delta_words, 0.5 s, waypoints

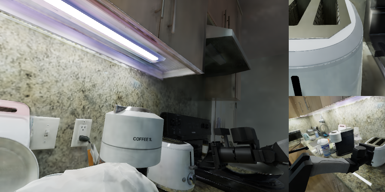R 268 176 631, -64 25 73, 76 1 66, 0. Camera 295, -2 -15 99, 99 -11 0

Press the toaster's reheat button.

R left 5 down 49 away 5 tipnear 1 tipright 1
